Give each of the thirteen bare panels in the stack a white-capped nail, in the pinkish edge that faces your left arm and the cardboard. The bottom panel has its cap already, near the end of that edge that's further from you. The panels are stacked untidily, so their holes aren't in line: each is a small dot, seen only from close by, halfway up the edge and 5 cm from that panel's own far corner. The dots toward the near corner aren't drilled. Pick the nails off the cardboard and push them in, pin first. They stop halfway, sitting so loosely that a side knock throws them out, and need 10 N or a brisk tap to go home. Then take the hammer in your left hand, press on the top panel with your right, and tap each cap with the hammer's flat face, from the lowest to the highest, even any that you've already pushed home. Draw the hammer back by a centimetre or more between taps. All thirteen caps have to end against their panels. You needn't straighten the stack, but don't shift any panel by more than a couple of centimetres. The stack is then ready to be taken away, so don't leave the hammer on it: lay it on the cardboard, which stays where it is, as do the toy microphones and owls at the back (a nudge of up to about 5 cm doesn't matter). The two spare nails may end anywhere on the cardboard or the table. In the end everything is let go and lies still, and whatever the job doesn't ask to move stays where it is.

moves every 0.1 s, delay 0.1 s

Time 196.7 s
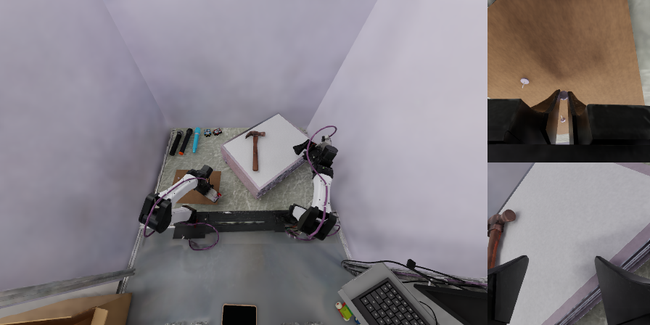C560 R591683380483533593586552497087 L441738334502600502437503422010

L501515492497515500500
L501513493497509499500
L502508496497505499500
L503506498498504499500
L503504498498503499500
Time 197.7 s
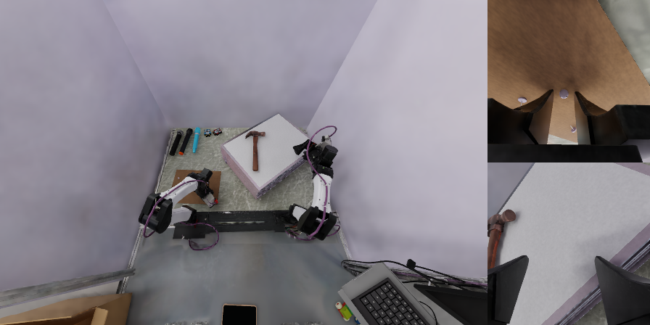C560 R591683380483533593586552497087 L441743332501600500428501430028

L501501497
L501501498
L500500498
L499496497
L498491497
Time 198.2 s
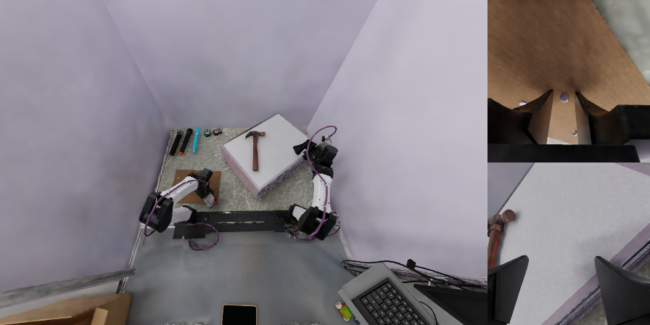C560 R591683380483533593586552497087 L442744331502600498427500432028

L498479496499498500500
L499468497499496500500
L503460500499483497500
L505459500497470494500
L505470498495454490494
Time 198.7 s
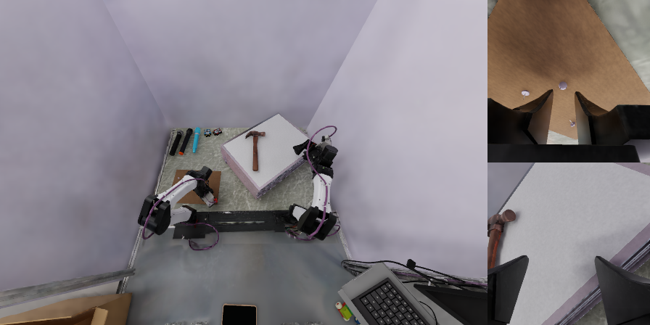C560 R591683380483533593586552497087 L442735331504600497432500426028

L505480497493444488494
L504487499493436486494
L506489502494433484500
L506488506498431483500
L508487510502430482500
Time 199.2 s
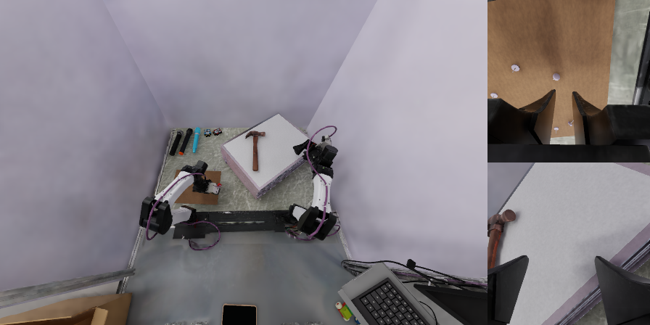C560 R591683380483533593586552497087 L442732329520598496495497400022

L507486513507429483500
L506488512509428483500
L502492509510427485500
L500492509512426486500
L494492510515423489500
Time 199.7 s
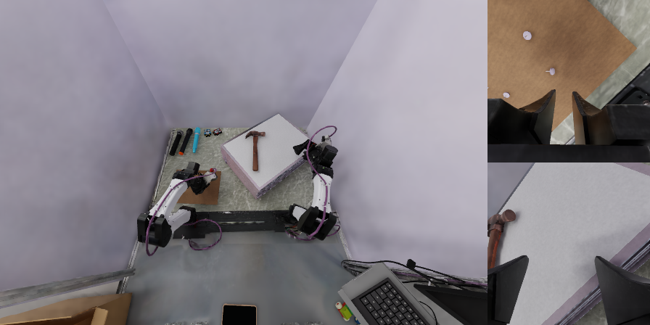C560 R591683380483533593586552497087 L443729329527593524568499427022

L490491512517421492500
L490490514520423493500
L491488517523425493500
L493487519526428493500
L494485520527430493500
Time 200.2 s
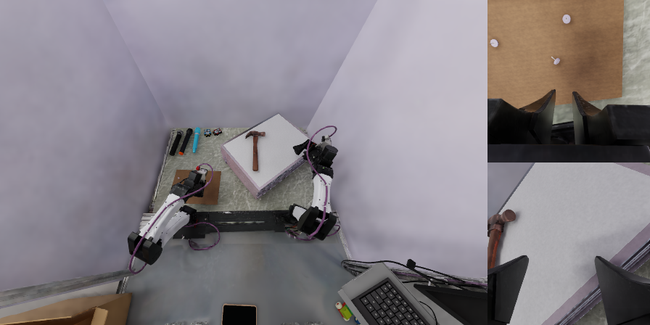C560 R591683380483533593586552497087 L443728327502586550600502493022

L495486518526432494500
L494487515525434495500
L499491517523441498500
L507491521523448499500
L505502524521462501500
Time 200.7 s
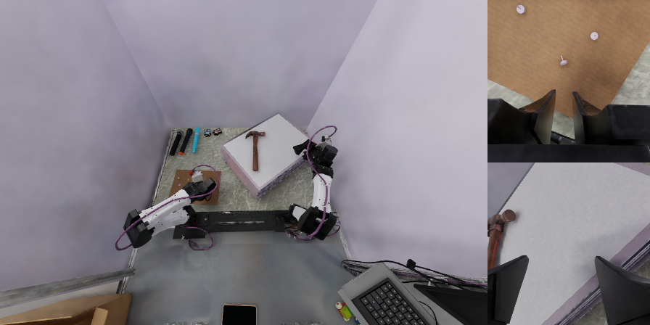C560 R591683380483533593586552497087 L445729328468579552587503550022

L500515524518475501500
L489517520515485501500
L484518517513490502500
L485512514510493503500
L488506513509495503500
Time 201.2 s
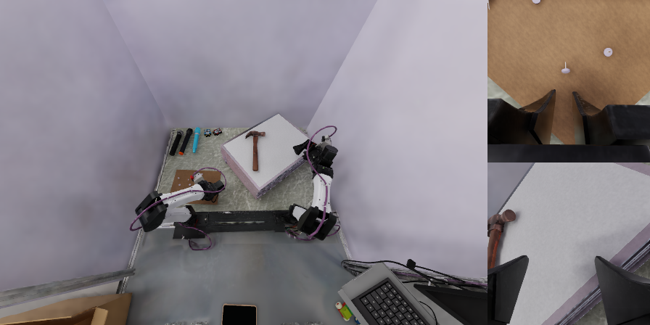C560 R591683380483533593586552497087 L442739329453575547575505566022

L493498514509497502500
L495495514509497502500
L496494513509498503500
L495494512509498503500
L495493512508499503500
